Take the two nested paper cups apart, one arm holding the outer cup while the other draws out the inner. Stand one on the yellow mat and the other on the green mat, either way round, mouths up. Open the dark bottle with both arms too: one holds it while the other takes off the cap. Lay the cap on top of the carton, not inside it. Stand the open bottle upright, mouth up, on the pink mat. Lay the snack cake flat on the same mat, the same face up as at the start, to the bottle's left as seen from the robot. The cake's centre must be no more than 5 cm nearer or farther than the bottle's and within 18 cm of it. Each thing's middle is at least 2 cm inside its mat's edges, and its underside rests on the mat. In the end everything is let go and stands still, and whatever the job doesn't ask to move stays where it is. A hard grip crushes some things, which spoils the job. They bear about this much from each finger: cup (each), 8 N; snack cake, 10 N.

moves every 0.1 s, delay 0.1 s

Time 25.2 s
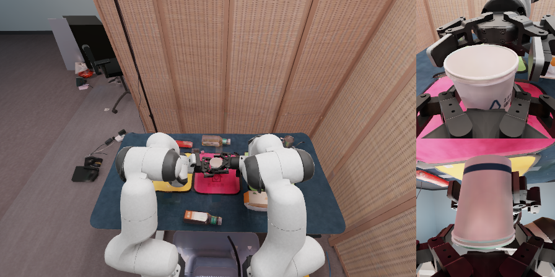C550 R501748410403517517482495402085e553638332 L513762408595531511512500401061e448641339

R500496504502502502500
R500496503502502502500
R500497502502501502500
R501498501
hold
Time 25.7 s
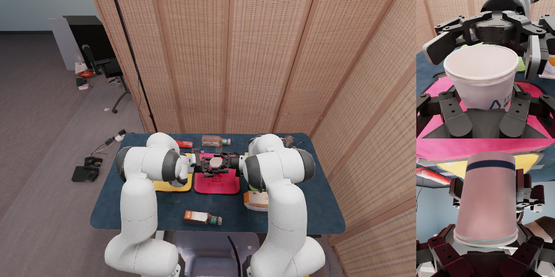C550 R501748410403516518481496402085e553638332 L513762408595531511512500401061e448641339

hold
hold
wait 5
R501501500
R501501500500500500480
R501500500500500500480
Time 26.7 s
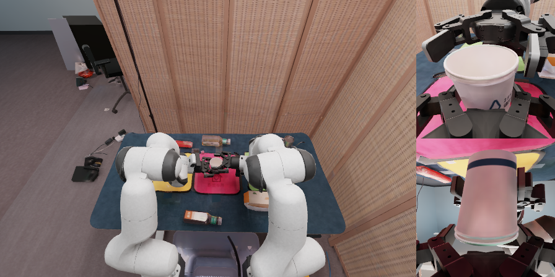C550 R501747411403515519481497402084e554638332 L513762409595531511512500401061e448641339

R501500500500500500482
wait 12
R500499500
R500497500
R500495500
R500492501
R501489501
R501486501
R500486501
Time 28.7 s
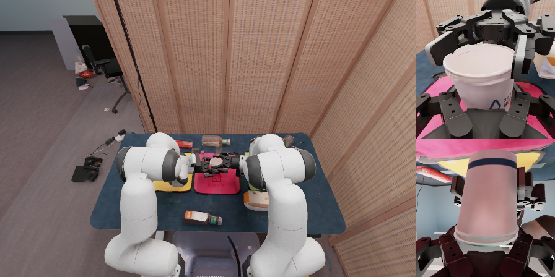C550 R501747411403514519481497402065e554638332 L513762409595531511512500401061e448641339

R500487501
R500488500
R500489500
R500489500
R500489500
R500490500
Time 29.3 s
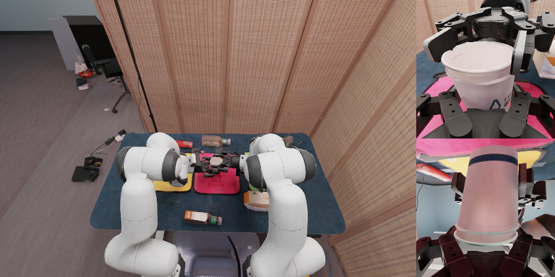C550 R501746411403514519481497402065e554638332 L513762409594531511512500401061e448641339

R500493499
R500497498
R501501496
R500503496
R500504495
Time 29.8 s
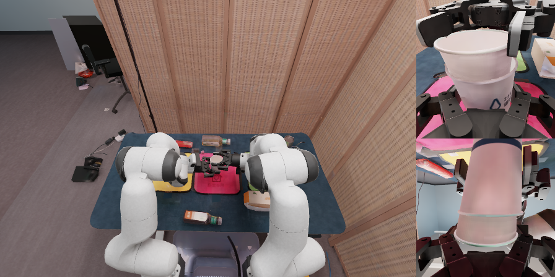C550 R501743412403514519480497402065e555637330 L513762409594531511512500401061e448641339

R499504496
R499503497 L501498500
R499502498 L501498501
R499501499 L501498501
L501498501
